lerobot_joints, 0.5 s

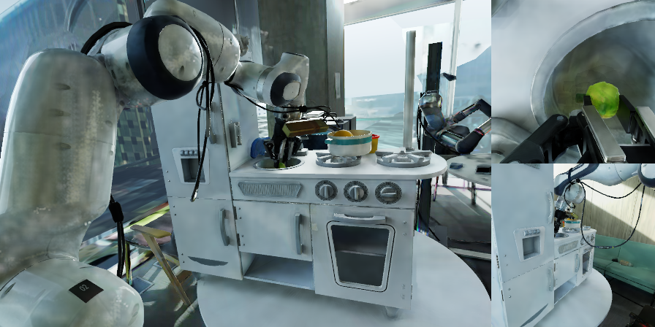R joints 9 20 -10 -87 22 114 -69, 700 75 -8, 13 28 -95, -87 50 3, 30. Camera -65 -359 220, 77 59 -24, 58 -81 -10
{"j1.pos": 9.4, "j2.pos": 19.9, "j3.pos": -10.0, "j4.pos": -87.2, "j5.pos": 22.2, "j6.pos": 113.9, "j7.pos": -69.1, "grip.pos": 34}

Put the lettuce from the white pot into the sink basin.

{"j1.pos": 9.7, "j2.pos": 18.5, "j3.pos": -9.7, "j4.pos": -90.9, "j5.pos": 22.7, "j6.pos": 117.1, "j7.pos": -70.4, "grip.pos": 59}
